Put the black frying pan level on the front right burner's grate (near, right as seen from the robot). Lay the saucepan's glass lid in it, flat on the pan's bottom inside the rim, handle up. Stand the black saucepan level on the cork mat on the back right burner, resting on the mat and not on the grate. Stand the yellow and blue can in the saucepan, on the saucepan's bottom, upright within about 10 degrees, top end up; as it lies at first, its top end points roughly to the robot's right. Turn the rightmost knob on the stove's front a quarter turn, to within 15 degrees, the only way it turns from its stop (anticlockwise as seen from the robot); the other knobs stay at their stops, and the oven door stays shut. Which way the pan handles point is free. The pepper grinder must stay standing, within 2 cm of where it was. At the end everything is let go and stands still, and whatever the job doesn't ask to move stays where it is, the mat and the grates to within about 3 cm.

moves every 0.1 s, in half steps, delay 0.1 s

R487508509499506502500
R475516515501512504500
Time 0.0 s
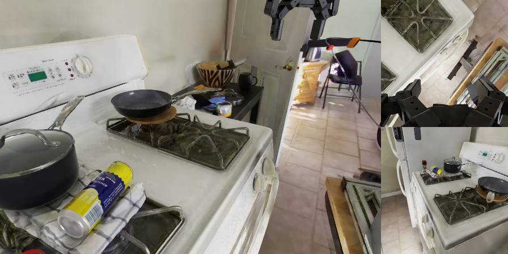C527 R551517376498600501596502526085

R436538539502528509500
R401560560502542513500
R372578579503554518500
R355590588503562520500
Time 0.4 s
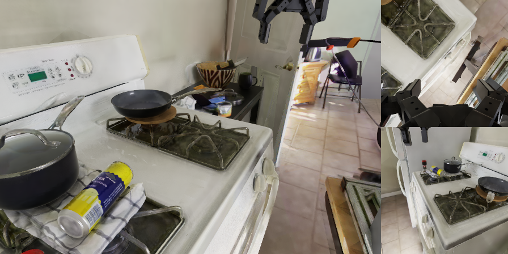C527 R543521382494600502599506514085

R342600597504568522500
R332606600504572522500
R332610600503574524460
R335610599503574524460
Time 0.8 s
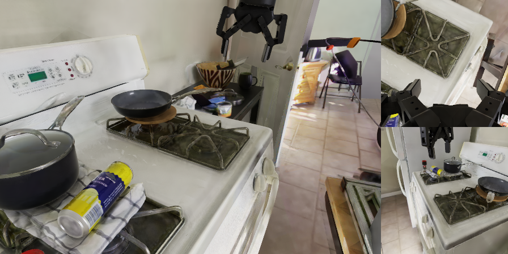C527 R523532394486599507598515486085

R335614599503574524460
R335618599503574524490
R337616598504570522460
R342612597504568522470
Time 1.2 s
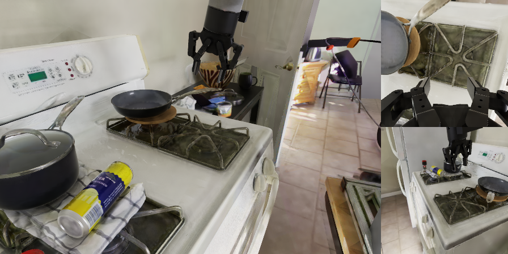C527 R504546406480597514587524457045

R347598594503556518483
R352584591502548515483
R377562576501534511500
R401546560500522506500
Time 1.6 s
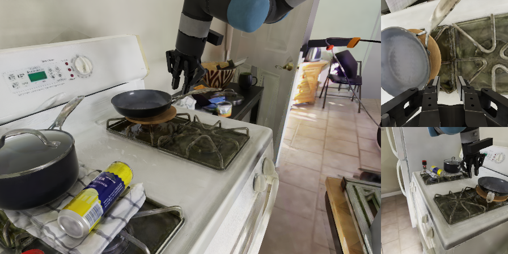C527 R488555417477595520574531441028

R434530539501514504500
R460518522499508502500
R480512511
R491508503
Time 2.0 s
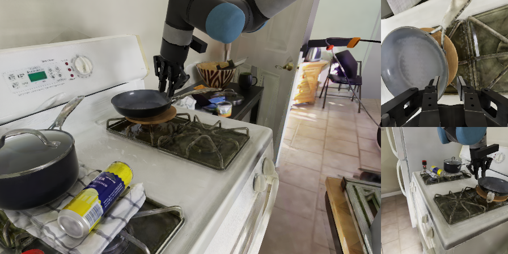C527 R478559423476595522569533435028

R496506501
R498504499
hold
hold
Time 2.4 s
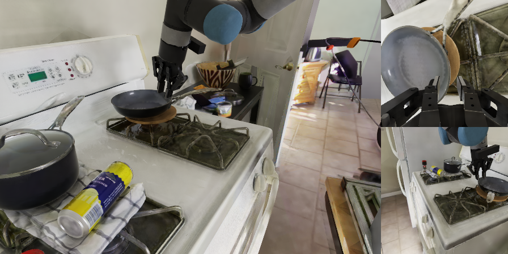C527 R477560423476595522569532435028

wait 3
R499516502500498500500
R496530505501496498500
R491556510501494498500
R485580514501492498500
R483586516500494500500
R482588518
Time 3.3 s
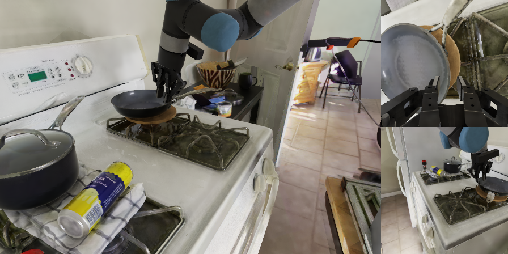C527 R476567424476595522570532437028

R485572514
R490556512
R493536508
R496520505
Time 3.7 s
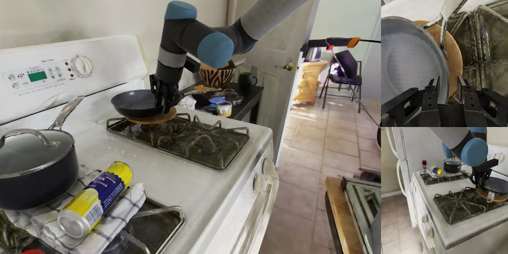C527 R474575425476595521571532437028

R499510504500500500472
R499504504500500500472
R499502502502500501472
hold
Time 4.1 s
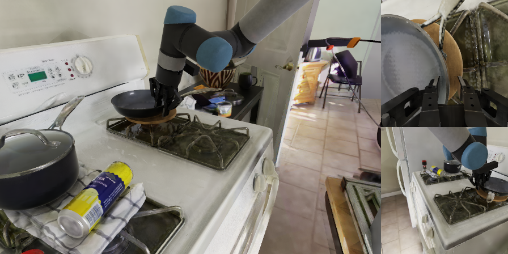C527 R474576426476595521571532437013

R499500502502500501487
R502502501500500500494
R502502501500500500494
R502502499498500499494
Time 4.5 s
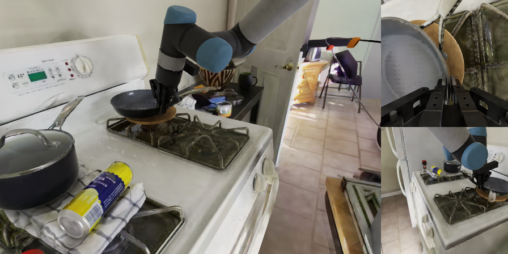C527 R474576426476595522571533437005

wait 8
R503490497
R506482495
R528468475500506500494
R549458456502512501494
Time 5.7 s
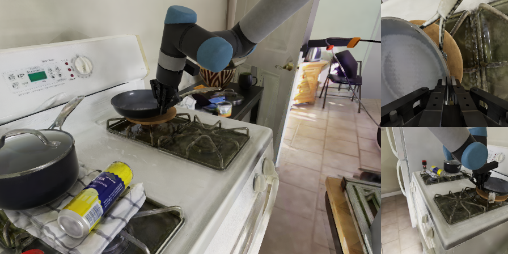C527 R474576425476595521571532437005

R577460429502522501494
R598464408502530501494
R617470389502538501494
R629476376503542503494
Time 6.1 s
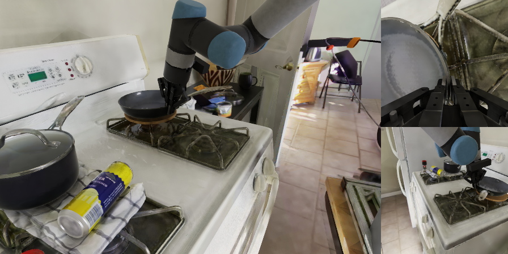C527 R484573417479595523565531430005

R631482374503544503494
R628488378503542503494
R622496386503540503494
R615502392503538503494
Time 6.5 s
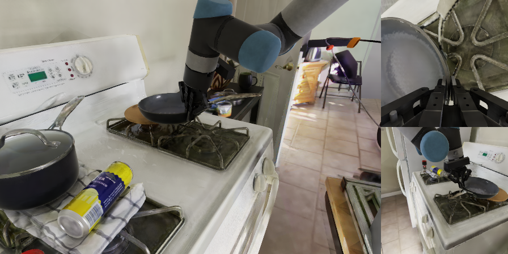C527 R500572401484595526552531420005

R609508399504536501494
R606510402504536501494
R589508420504530501494
R569506437503524503494
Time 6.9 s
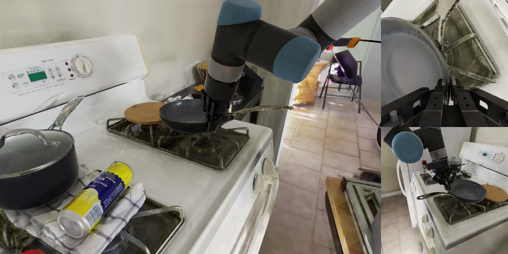C527 R514574389488595528539531413005

R546500459503516503494
R526496476503510503494
R512494489503506503494
R503492497
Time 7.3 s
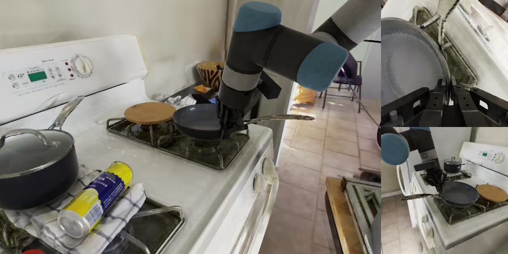C527 R520575384490595529533531411005

R498490501
R495490503
R495490503
R495492503
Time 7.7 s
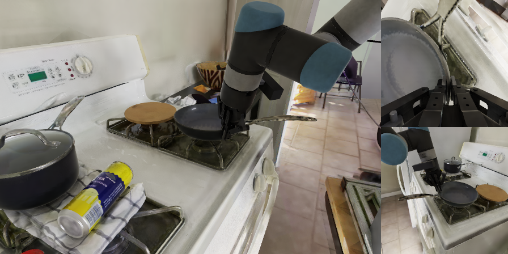C527 R520575383490595530532532411005

R497494503
hold
hold
hold
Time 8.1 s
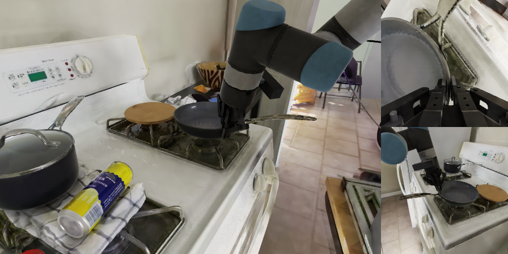C527 R520574384489594531532533411005

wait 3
R501514502
R501526504499502502494
R501534504
R501538502
R502532501
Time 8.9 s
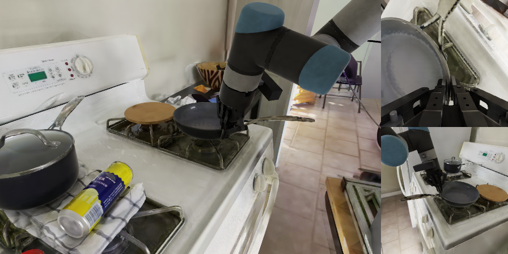C527 R519576385488594531532533411005

R502524499
R503516497500500500522
R503510497500500500522
R503508497500500500522
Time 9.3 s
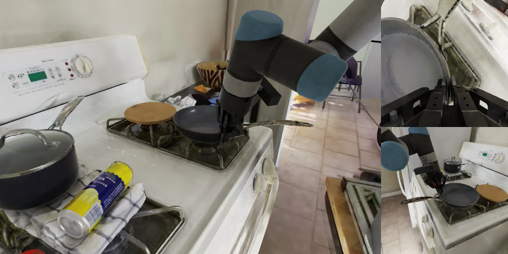C527 R519578385488594531531534411005

R503506497500500500522
R503504497500500500511
R503504497
hold
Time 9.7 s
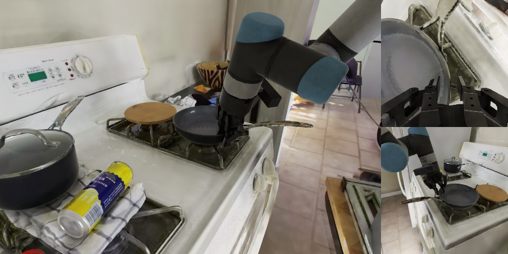C527 R519579385488594532531534411027

hold
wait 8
R501482496
R503466490
R492436479498502499500
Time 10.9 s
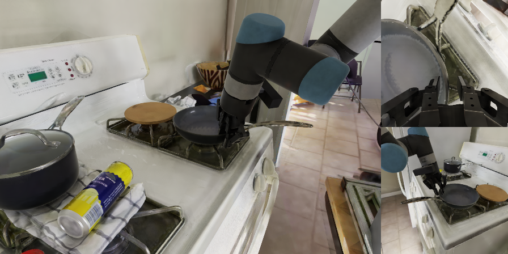C527 R520579384488594531531534411027

R480412469496502501500
R438396456491502503500
R400388445486504504500
R362386438483504508500
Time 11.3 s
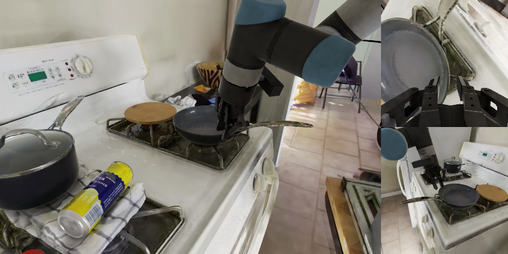C527 R516569380488595529530531410027

R336386433479506508500
R324390433479506508500
R322396432477506508500
R316400431477506508500
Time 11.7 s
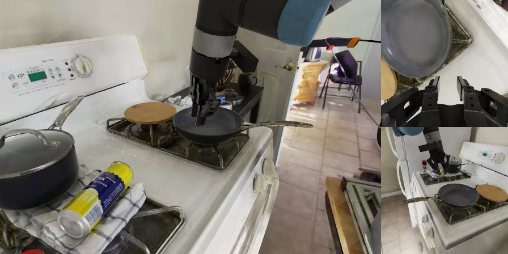C527 R499557374486596523528526407027

R312402430477506508500
R308414428474506509518
R307426428474506509518
R299440426474506509518
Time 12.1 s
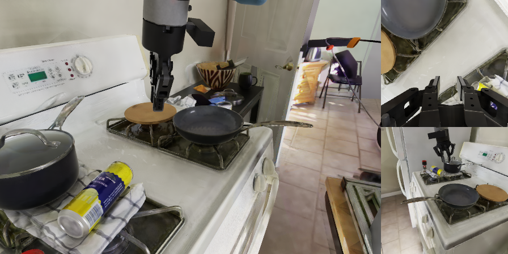C527 R474544365483598512524516404028

R291452423472506508517
R287464422474506509500
R287474422474504509500
R305490427479504506500
